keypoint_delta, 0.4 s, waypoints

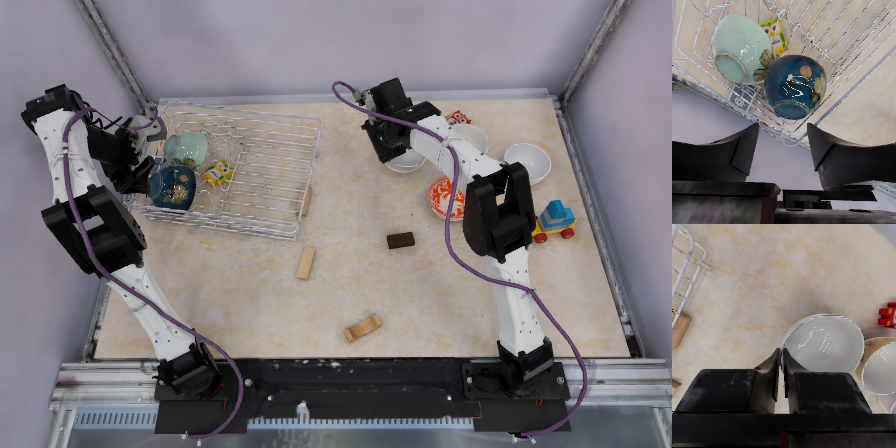R 85 873 666, -21 84 50, 89 -5 46, 5. L -449 797 570, 39 87 29, 47 7 -88, 73. Camera 957, -3 88 48, 100 3 0

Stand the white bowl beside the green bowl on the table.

R503526496519505500509503495 L500518500507495474509510486
